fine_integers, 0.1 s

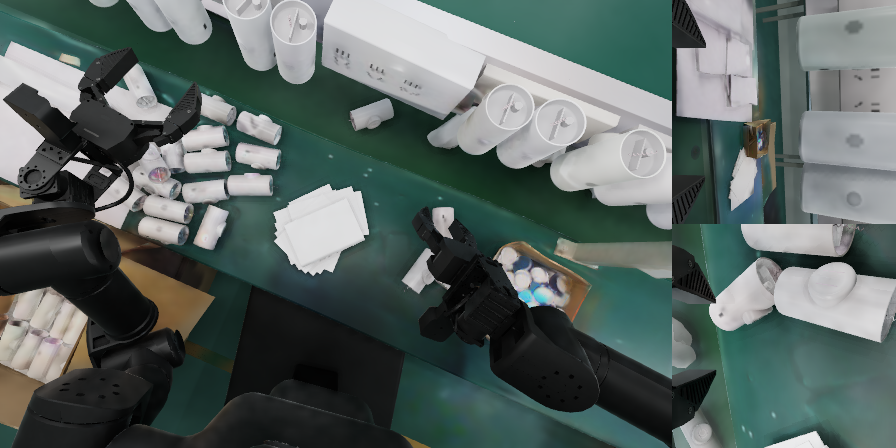R 370 -159 83, 58 9 -81, 13 97 20, 63. L 485 342 264, 94 -25 -25, -26 -97 -2, 108. Camera 264 29 764, 7 2 -100, 23 -97 0
36991,-15892,8324,2418,25158,1974,6325,48498,34248,26387,23520,-3264,18282,10780

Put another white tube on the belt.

36714,-16284,8438,2057,25100,1785,6422,48498,34248,26387,23520,-3264,18282,10780
